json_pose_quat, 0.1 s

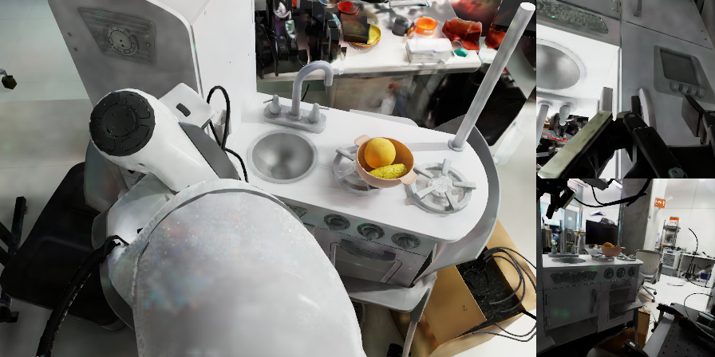R 661 185 446, 56 2 -83, -4 100 0, 44. Camera 156 39 1047, 60 -1 -80, -2 -100 0
{"arm": {"position": [0.661, 0.185, 0.446], "rotation": [0.293, -0.017, 0.956, 0.005], "gripper": 0.044}}

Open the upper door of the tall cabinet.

{"arm": {"position": [0.666, 0.186, 0.449], "rotation": [0.300, -0.017, 0.954, 0.006]}}
